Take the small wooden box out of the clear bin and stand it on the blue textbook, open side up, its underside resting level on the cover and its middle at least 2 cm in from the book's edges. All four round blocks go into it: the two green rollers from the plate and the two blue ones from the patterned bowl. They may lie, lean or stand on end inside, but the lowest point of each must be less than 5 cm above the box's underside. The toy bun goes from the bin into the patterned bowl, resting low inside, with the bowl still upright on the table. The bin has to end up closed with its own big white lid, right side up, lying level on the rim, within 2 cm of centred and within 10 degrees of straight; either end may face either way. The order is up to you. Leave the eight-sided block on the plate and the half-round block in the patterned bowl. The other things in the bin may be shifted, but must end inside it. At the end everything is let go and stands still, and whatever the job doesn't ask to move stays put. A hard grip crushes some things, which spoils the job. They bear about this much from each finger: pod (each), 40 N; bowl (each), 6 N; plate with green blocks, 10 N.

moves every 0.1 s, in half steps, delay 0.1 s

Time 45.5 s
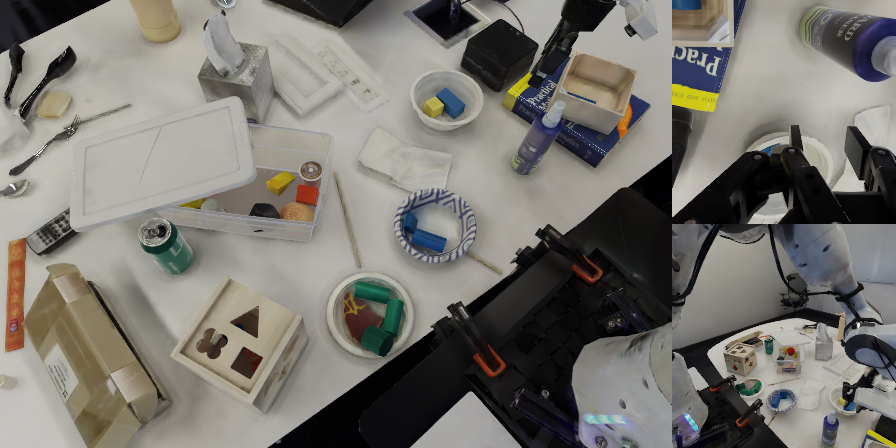C563 R585664407478595480461473412037e592520334

R375524371499494482500
R388534358499494482500
R402540351499494484500
R406544349501494484500
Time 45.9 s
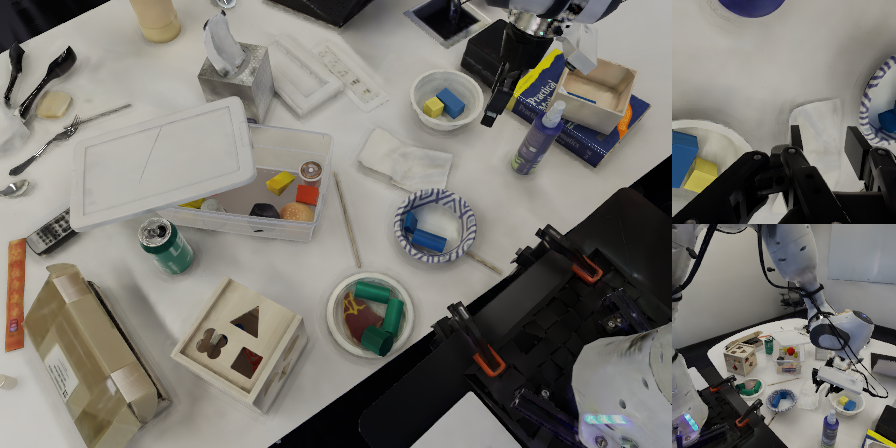C563 R565669384488596475464472411037e581515327

R412542357501494484500
R415540366501494486500
R426532390503496488500
R435528413503498490500
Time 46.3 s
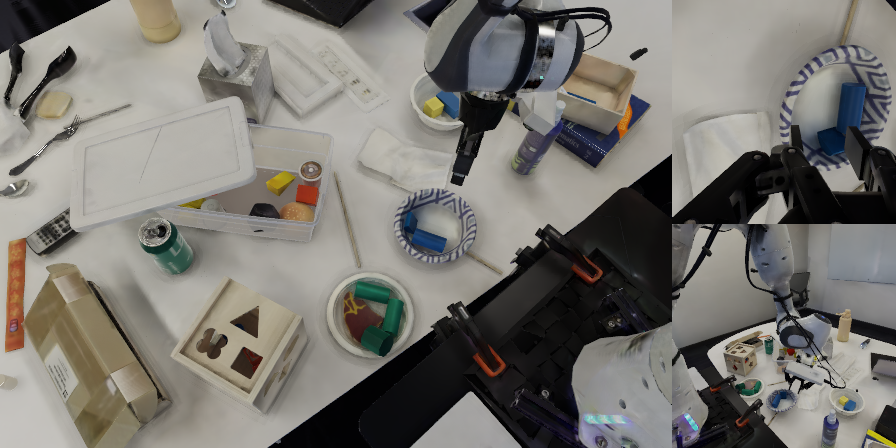C563 R551677360497596472466472410037e572514323

R451518445504500494500
R462514468504502496500
R476508493506502498500
R485506511506504500500
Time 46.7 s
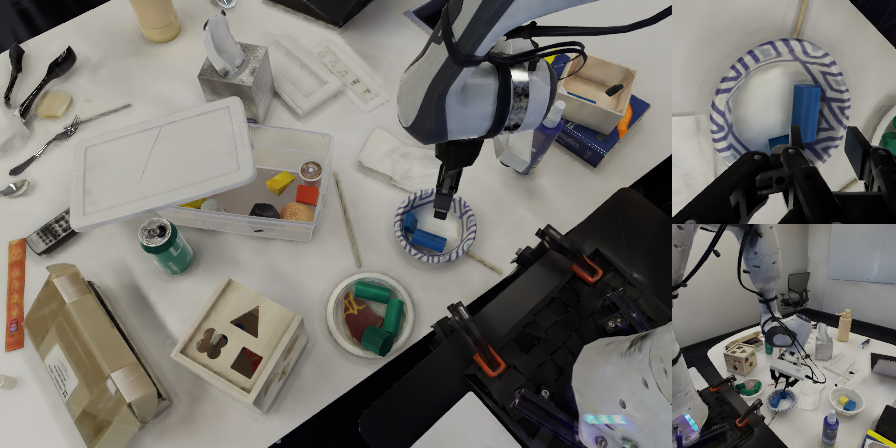C563 R546679349501596471467473410037e567513321

R489504519506504502500
R489504521506504502500
R489504521506504502500
R489504521506504502500
